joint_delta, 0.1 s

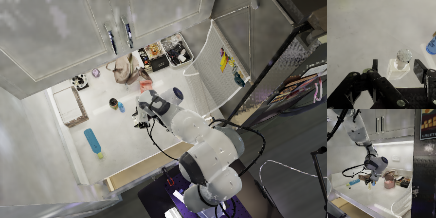R joints -10 6 8 -141 68 138 51, 506 90 72, 23 63 -74, 93 -36 -1, 60. Camera 92 186 1379, 28 -19 -94, -56 -83 0

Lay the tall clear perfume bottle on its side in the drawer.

R499511504504516512484460
